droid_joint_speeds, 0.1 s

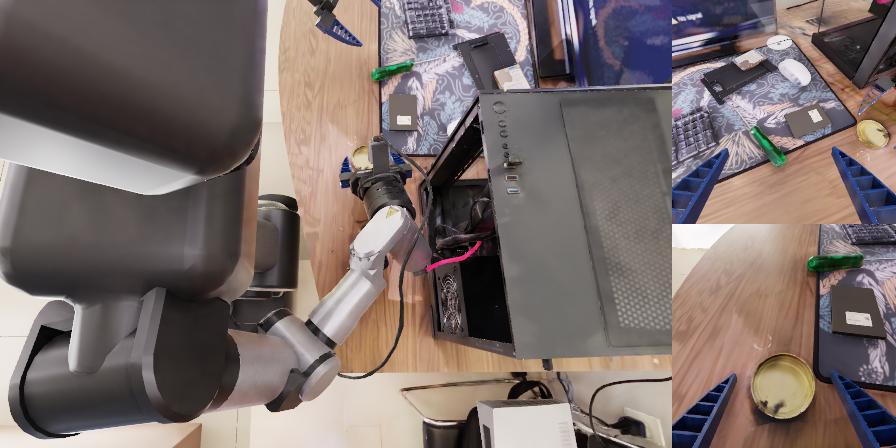R joints -30 -11 41 -84 114 -60 27, 259 174 27, -12 81 -58, 99 14 0, 96. L joints 31 25 56 -123 -87 -78 -35, 246 416 182, 75 -32 -58, -40 -92 -1, 102. Camera 176 -172 812, 0 23 -97, 100 -2 0

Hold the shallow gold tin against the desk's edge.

[-0.01, 0.00, -0.01, 0.20, -0.14, 0.00, -0.26, 0.22, 0.00, 0.00, 0.00, 0.00, 0.00, 0.00, 0.00, 0.00]
